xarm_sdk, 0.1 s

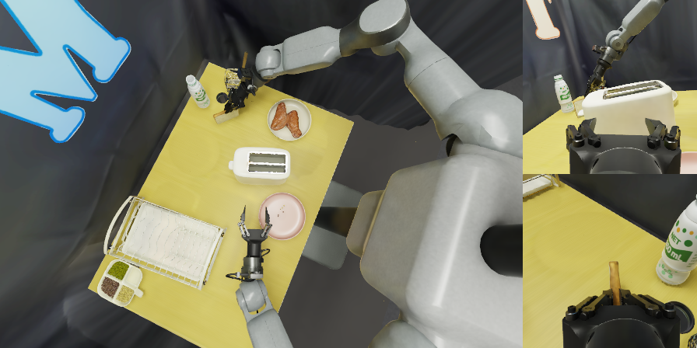R 687 -226 79, 46 51 -73, 74 -67 0, 11. L 379 107 176, 38 -90 -20, -92 -34 -19, 80. Camera 364 87 953, 6 -14 -99, -91 -41 0
right.set_servo_cartesian([686.8, -226.2, 78.8, 179.9, -43.2, 47.9])
right.set_gripper_position(109)
left.set_servo_cartesian([378.8, 107.2, 175.6, -137.4, -74.0, -111.0])
left.set_gripper_position(761)

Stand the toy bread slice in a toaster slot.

right.set_servo_cartesian([686.4, -226.1, 87.4, 179.9, -43.2, 47.9])
right.set_gripper_position(102)
left.set_servo_cartesian([378.7, 107.2, 175.7, -137.4, -74.0, -111.0])
left.set_gripper_position(759)
